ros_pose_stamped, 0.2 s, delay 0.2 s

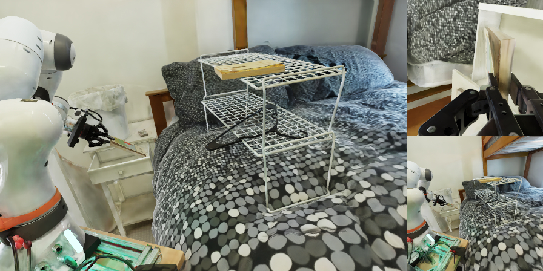R 566 334 15, 52 -58 -63, -44 45 -78, 20. Camera -229 -558 490, 82 39 -43, 37 -92 -12
pose: {position: {x: 0.5660, y: 0.3337, z: 0.0146}, orientation: {x: -0.333, y: 0.838, z: -0.405, w: 0.149}}
gripper: {position: 0.0196}

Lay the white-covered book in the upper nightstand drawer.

pose: {position: {x: 0.5705, y: 0.3391, z: -0.0377}, orientation: {x: -0.327, y: 0.838, z: -0.408, w: 0.158}}
gripper: {position: 0.0000}
